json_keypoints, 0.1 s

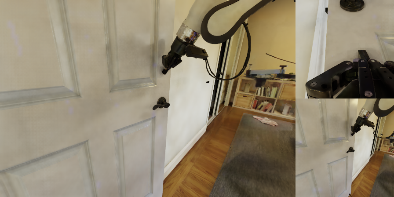R 759 9 305, 57 -3 -82, 14 99 6, 0. Camera 403 540 361, 63 -71 -30, -75 -67 1
{"arm": {"points": [690.6, 13.2, 403.5, 757.4, -0.7, 304.3, 760.2, 19.1, 305.4]}}

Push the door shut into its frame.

{"arm": {"points": [739.4, -1.4, 389.4, 806.8, -17.1, 290.8, 808.8, 2.8, 291.0]}}
